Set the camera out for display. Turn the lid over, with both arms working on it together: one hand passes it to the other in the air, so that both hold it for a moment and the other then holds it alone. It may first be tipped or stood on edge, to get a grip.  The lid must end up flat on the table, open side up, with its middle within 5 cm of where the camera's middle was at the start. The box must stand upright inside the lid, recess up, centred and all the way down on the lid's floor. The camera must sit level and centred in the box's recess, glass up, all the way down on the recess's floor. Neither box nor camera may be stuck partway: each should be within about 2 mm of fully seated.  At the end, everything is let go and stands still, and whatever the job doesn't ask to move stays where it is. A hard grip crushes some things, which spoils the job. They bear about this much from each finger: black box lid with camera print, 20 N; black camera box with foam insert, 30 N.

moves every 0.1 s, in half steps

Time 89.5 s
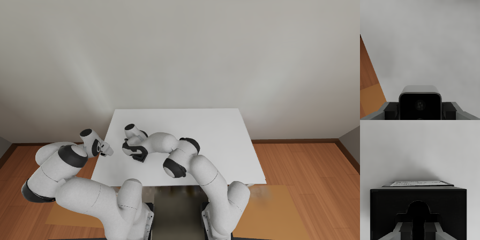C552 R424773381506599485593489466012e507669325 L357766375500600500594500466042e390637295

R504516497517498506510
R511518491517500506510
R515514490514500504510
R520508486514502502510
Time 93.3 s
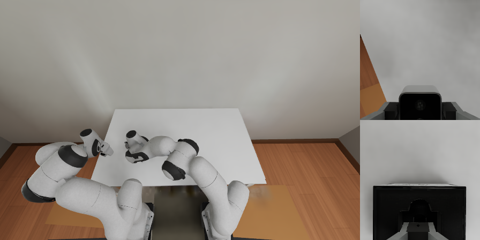C552 R422779381499600500595501468000e506667322 L357766375500600500594500466042e390637295

R565424492498502500506 L522500503498500500500
R572438487498502500506 L524500503
R593450479496500498506 L546500502494500497500
R604458474498498500506 L568500500492500497500
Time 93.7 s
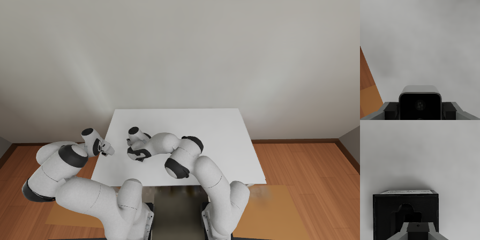C552 R429771383500600499594500466000e510659322 L360766376501600499594498466042e390637296

R612462473498498500506 L587498501490498497500
R592468475500498502506 L573496499492498497500
R596466473500498502506 L577492495490498499500
R600462474500498502506 L580488492490498499500
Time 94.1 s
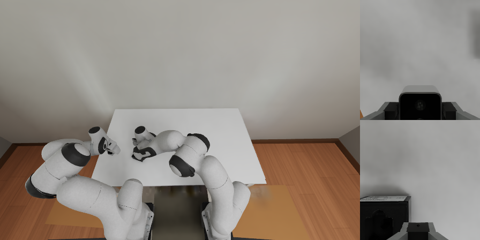C552 R441769382500600499594500466000e516651321 L371768378504600496593495465042e391637298

R610462471498498502506 L590486489488496499500
R592466475498500502506 L572484487490496499500
R594464473500500502506 L574482487490496501500
R596462473500500502506 L576480487490496501500
